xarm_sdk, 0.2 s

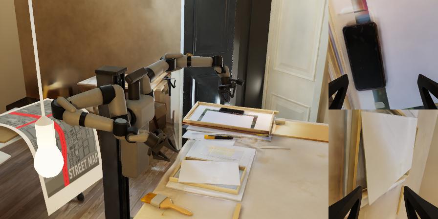R 327 -239 100, 74 28 -61, 59 16 79, 53. L 390 547 126, 26 -2 -97, -14 -99 -2, 89. Base. Camera 851 -1584 834, -36 87 -34, 92 38 0
right.set_servo_cartesian([326.7, -239.4, 100.1, 127.6, -2.7, 108.3])
right.set_gripper_position(505)
left.set_servo_cartesian([389.8, 547.1, 125.8, -179.0, -15.1, -8.4])
left.set_gripper_position(837)
base.move(0.0, 0.0, 0.0)

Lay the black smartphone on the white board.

right.set_servo_cartesian([326.5, -239.3, 99.8, 127.6, -2.7, 108.3])
right.set_gripper_position(509)
left.set_servo_cartesian([387.9, 558.0, 124.5, -179.2, -15.1, -5.2])
left.set_gripper_position(850)
base.move(-0.1, 0.0, 0.0)
